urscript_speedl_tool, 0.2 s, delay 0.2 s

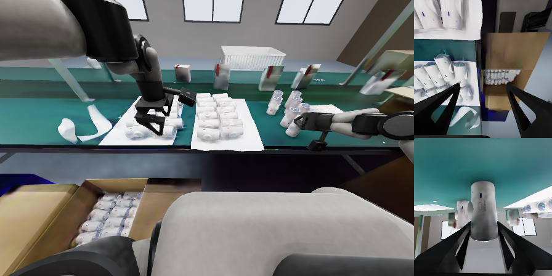R 418 308 401, -2 59 81, -100 -5 1, 48. L -137 237 293, -1 100 3, -1 3 -100, 89. Base. Camera 390, 1 72 69, 100 -2 0

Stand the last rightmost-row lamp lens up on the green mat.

speedl(in_tool([0.000, 0.000, 0.000, 0.00, -0.01, 0.00]), a=5) # right
rq_move(62) # right
speedl(in_tool([0.000, 0.000, 0.000, 0.00, 0.00, 0.00]), a=5) # left
rq_move(2) # left
set_base([0.000, 0.000, 0.00])
